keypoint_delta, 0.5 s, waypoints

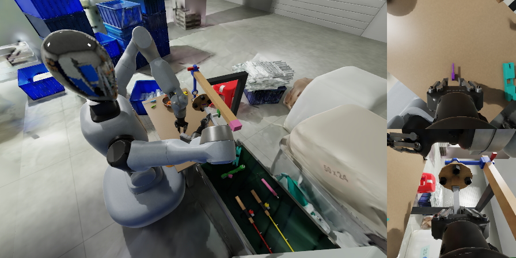R 102 686 700, 42 -1 91, -1 -100 0, 18. L -84 860 699, 0 100 1, 95 0 -32, 32. Camera 1304, 0 76 65, 100 0 0

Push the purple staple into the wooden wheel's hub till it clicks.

R500500500500481500500517500 L499527498494500500503500496
